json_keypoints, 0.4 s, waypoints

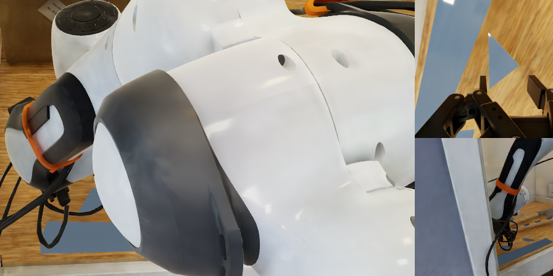R 593 171 30, 5 -8 -100, 94 35 2, 52. Camera 3 202 870, 62 -18 -77, -11 -98 14
{"arm": {"points": [587.5, 180.7, 149.3, 559.4, 158.4, 29.2, 627.3, 183.5, 30.5]}}

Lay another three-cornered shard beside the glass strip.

{"arm": {"points": [555.9, 4.1, 170.4, 520.5, -14.8, 50.6, 596.0, 9.2, 50.6]}}
